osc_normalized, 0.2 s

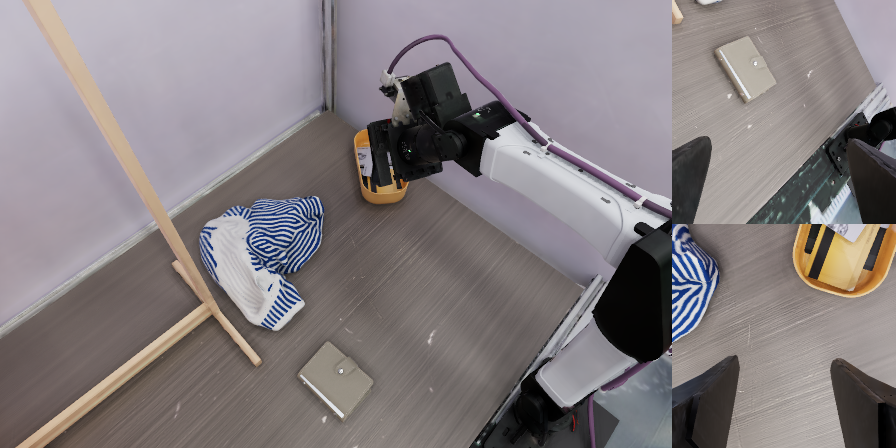R 416 -406 178, 63 -17 -76, -38 -92 -12, 58. L 185 95 253, 58 -77 -28, -48 -60 64, 87. Camera 148 6 759, 38 -39 -84, -71 -70 0

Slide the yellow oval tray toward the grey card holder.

[0.225, -0.107, -0.217, 0.014, 0.141, -0.124, 0.06, 0.000, 0.000, 0.000, 0.000, 0.000, 0.000, -1.00]
